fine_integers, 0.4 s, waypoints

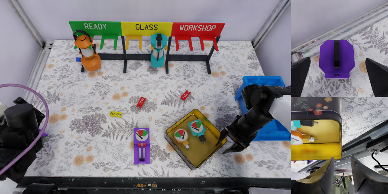R 175 -264 92, -18 19 -96, -79 -61 2, 29. L 217 429 167, 48 80 -34, 86 -51 1, 98. Camera 14 7 708, 50 0 -87, 1 -100 1
17536,-26375,9233,-27108,13328,3758,2871,21732,42923,16729,-19088,-10911,-13387,9783

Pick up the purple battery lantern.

17540,-26365,9239,-27102,13326,3760,3000,21534,43112,16626,-18977,-10892,-13249,9830
